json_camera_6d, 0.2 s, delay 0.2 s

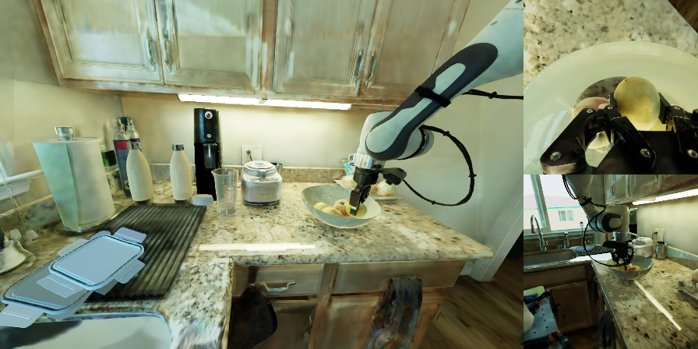R 356 134 630, -6 95 32, -73 18 -66, 51. Camera 396, 5 -95 -32
{"arm": {"position": [0.356, 0.134, 0.630], "rotation": [0.682, 0.271, -0.680, -0.729, 0.179, -0.660], "gripper": 0.051}}

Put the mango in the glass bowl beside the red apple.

{"arm": {"position": [0.356, 0.143, 0.636], "rotation": [0.684, 0.265, -0.680, -0.728, 0.180, -0.662], "gripper": 0.011}}
